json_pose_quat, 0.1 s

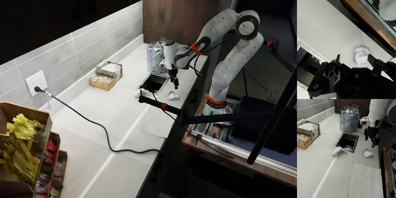R 311 -5 77, -14 -14 -98, -67 75 -1, 87. Camera -102 1189 928, 37 -70 -62, -88 -48 2
{"arm": {"position": [0.311, -0.005, 0.077], "rotation": [0.089, 0.354, -0.930, 0.041], "gripper": 0.087}}

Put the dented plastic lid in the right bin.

{"arm": {"position": [0.316, 0.025, 0.084], "rotation": [0.086, 0.354, -0.931, 0.032]}}
